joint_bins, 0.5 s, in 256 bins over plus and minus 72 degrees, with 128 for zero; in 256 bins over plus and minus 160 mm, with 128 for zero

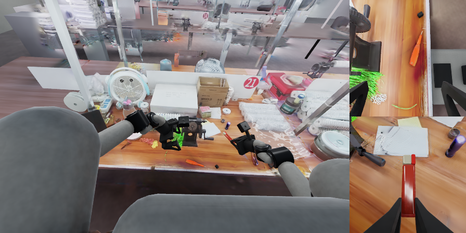R joints 23 40 9 -122 13 37 -28, 492 -262 91, 66 33 -68, 46 -89 2, 16. L joints -14 45 -36 -120 -7 31 -61, 444 26 157, -2 -61 -79, -100 2 1, 89. Torso joints 700. Base. Camera 69 61 689, 70 -2 -71, 1 -100 4

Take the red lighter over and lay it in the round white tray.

122 154 123 106 131 124 98 0 128 128 128 128 128 128 128 253 128 128 128 128
